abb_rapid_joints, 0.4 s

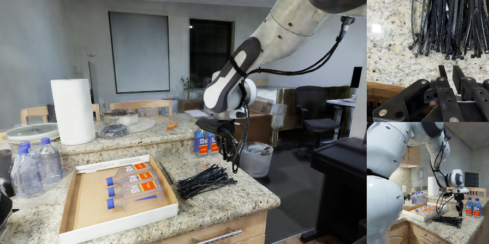R joints -2 24 -2 -111 -5 134 88, 614 -63 88, -2 -9 -100, 100 6 -3, 15. Camera 10 431 438, 87 -43 -25, -44 -90 -1
MoveAbsJ [-2.4,24.1,-2.0,-110.7,-5.5,133.8,88.0], vmax, fine, tool0;
g_MoveTo 15.4;

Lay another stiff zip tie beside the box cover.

MoveAbsJ [-2.3,27.6,-2.1,-110.6,-5.6,138.3,88.5], vmax, fine, tool0;
g_MoveTo 15.9;
